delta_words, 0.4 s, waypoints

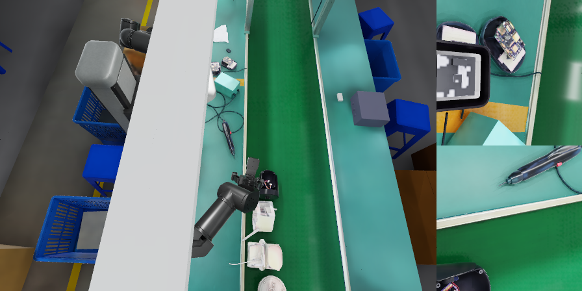R 144 1140 322, 12 86 50, 97 0 -24, 92. L -111 1227 1140, 73 68 8, 11 0 -99, 65. Camera 1368, 0 92 39, 100 0 0

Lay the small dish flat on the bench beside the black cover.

R right 0 close 1 L left 29 down 42 away 37 ccw 8 tipleft 2 close 42
